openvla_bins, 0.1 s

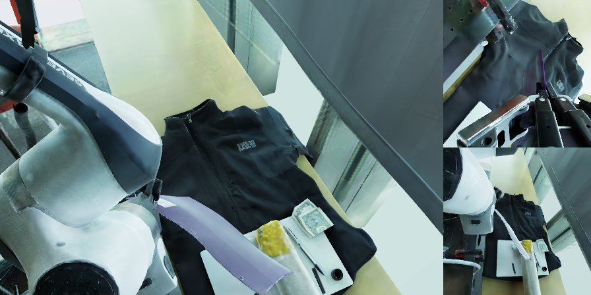R -127 103 641, -3 -6 100, 30 -95 -5, 5. Camera 862, 0 -59 -81

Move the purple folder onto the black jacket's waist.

131 124 132 132 121 117 0
